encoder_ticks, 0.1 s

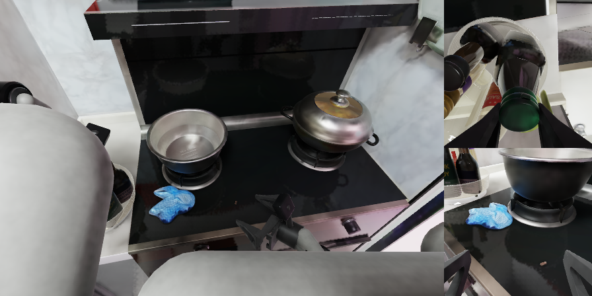R joints 33 60 -23 -134 12 -11 -10, 347 -22 110, 61 78 -17, 79 -62 0, 89. L joints -31 113 -35 -132 10 11 -62, 370 386 257, -1 0 -100, -100 -2 1, 33. Torso joints 703. Base. Camera 62 60 636, 70 -1 -72, 0 -100 2
2419,2735,1783,519,2183,1920,1932,89,1694,3336,1646,550,2161,2176,1342,33,703,0,0,2048

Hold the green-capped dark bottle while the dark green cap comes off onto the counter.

2418,2735,1783,519,2183,1920,1933,89,1675,3345,1647,550,2176,2167,1321,0,703,0,0,2048
